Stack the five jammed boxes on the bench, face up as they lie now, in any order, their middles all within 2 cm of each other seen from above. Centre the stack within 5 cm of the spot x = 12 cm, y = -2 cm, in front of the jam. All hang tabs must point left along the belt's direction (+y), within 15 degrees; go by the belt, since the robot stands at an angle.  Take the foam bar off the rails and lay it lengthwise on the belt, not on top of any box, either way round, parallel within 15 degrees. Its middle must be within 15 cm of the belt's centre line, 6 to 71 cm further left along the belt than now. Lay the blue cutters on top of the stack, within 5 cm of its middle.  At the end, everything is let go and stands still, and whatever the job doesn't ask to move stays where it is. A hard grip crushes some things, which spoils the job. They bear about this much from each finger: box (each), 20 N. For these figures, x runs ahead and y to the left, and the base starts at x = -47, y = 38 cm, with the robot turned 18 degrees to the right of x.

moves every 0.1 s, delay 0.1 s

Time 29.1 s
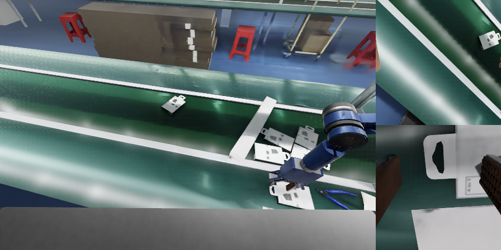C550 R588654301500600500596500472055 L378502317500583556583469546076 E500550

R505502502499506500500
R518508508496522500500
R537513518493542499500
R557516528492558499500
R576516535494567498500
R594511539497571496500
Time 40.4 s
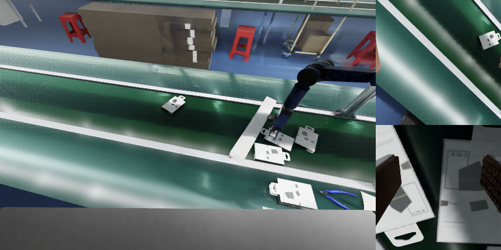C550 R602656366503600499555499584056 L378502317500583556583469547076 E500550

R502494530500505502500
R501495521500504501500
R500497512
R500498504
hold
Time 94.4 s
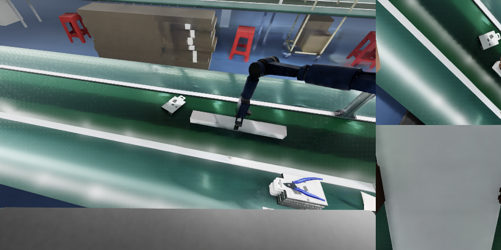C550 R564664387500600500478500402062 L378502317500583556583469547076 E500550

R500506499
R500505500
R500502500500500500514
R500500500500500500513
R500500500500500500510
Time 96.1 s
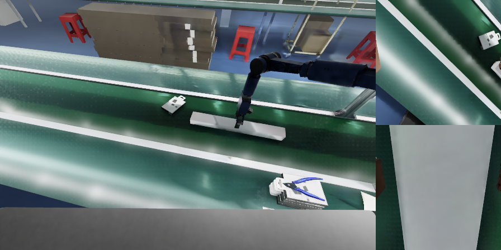C550 R564659387500600500479500402074 L378502317500583556583469547076 E500550

R500486500
R500485500
R500485501
R500489501
R500495501
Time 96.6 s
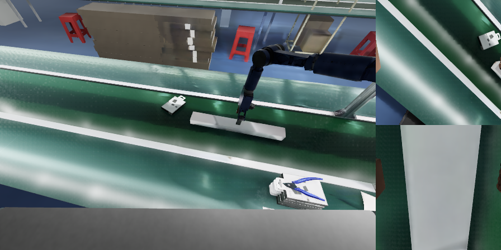C550 R564652387500600500479500402074 L378502317500583556583469547076 E500550

hold
hold
hold
hold
hold
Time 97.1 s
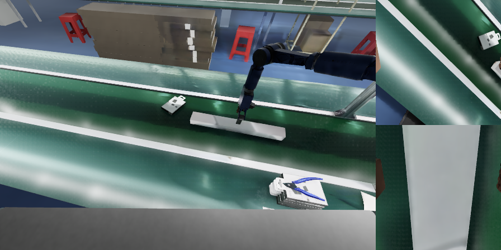C550 R564651387500600500479500402074 L378502317500583556583469547076 E500550

hold
hold
hold
hold
hold
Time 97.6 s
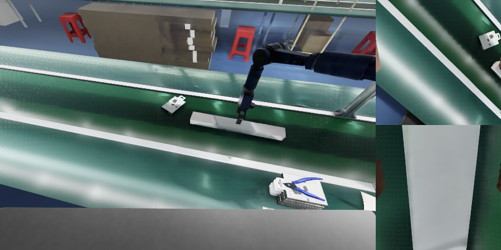C550 R564651387500600500479500402074 L378502317500583556583469547076 E500550

hold
hold
hold
hold
hold
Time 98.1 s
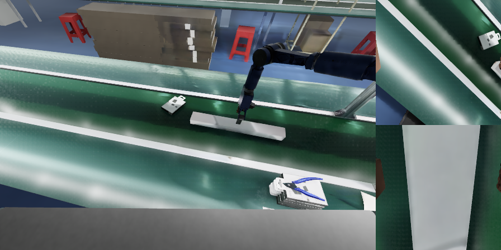C550 R564651387500600500479500402074 L378502317500583556583469547076 E500550

done
